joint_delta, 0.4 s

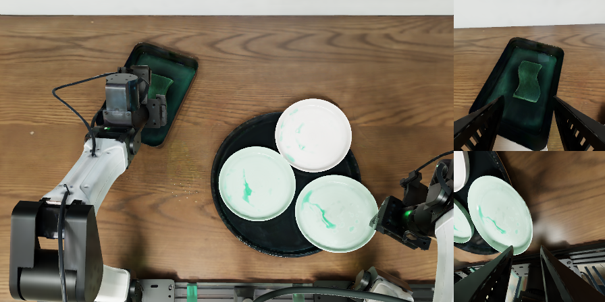R joints -28 64 42 -71 -10 -1, 141 -288 106, 3 18 -98, -43 -89 -18, 41. L joints -3 93 51 -3 0 0, 429 230 118, 71 -2 -71, -4 -100 -1, 71. Camera 27 29 905, 33 1 -94, 1 -100 -1

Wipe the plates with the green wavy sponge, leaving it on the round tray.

R479541535482511461499 L491651610506488479499
